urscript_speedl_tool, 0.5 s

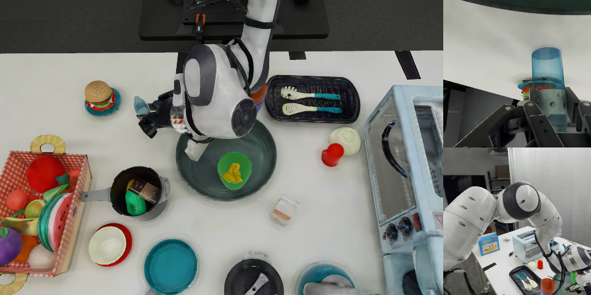R -200 698 455, -69 59 42, -50 3 -87, 33. Camera 756, -1 89 45, 100 1 0

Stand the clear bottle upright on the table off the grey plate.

speedl(in_tool([0.000, -0.001, 0.001, -0.01, 0.00, 0.00]), a=5)
rq_move(255)
